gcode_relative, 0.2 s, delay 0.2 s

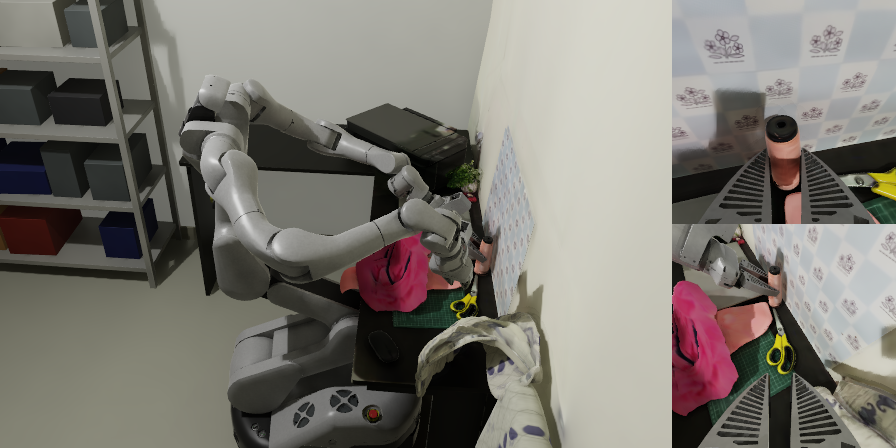R 355 -258 175, 29 47 -84, 85 -53 0, 27. L 489 6 70, 73 -24 -64, -31 -95 1, 38. Base. Camera 6 -1528 1236, 2 83 -56, 100 -2 0

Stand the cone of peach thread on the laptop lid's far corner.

T1 G91 G1 X0.0 Y0.0 Z0.0 A0.0 B0.0 C0.0 S27.2
T2 G91 G1 X-2.1 Y-0.4 Z6.9 A0.1 B-0.1 C-0.1 S33.5
